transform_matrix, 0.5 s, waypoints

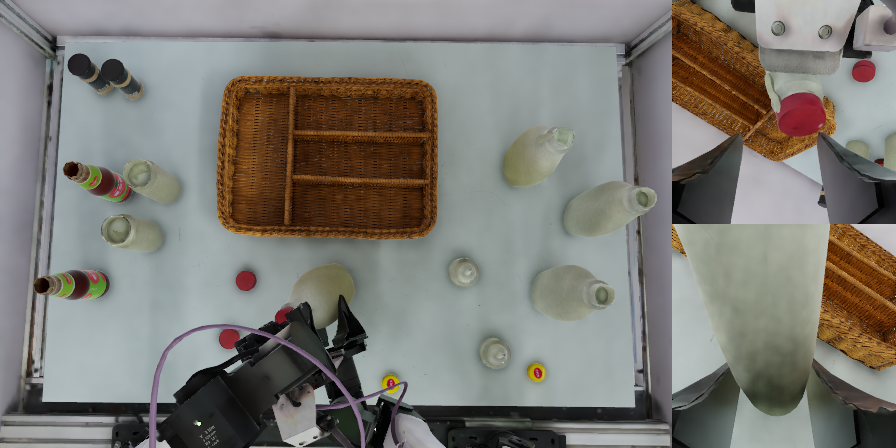R 258 15 91, 95 31 -10, 32 -85 41, 44. L 242 65 247, 18 -29 -94, -47 81 -34, 54. Camera 302 1 1008, 11 0 -99, 1 -100 0
right matrix: -0.043 0.324 0.945 0.258 0.420 -0.853 0.311 0.015 0.907 0.410 -0.099 0.091; gripper: 0.044
left matrix: -0.865 -0.468 0.182 0.242 -0.501 0.815 -0.291 0.065 -0.012 -0.343 -0.939 0.247; gripper: 0.054

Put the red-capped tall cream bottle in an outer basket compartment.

right matrix: -0.069 0.321 0.945 0.259 0.342 -0.882 0.324 0.018 0.937 0.345 -0.049 0.105; gripper: 0.030
left matrix: -0.842 -0.507 0.183 0.228 -0.539 0.798 -0.269 0.072 -0.010 -0.325 -0.946 0.271; gripper: 0.055
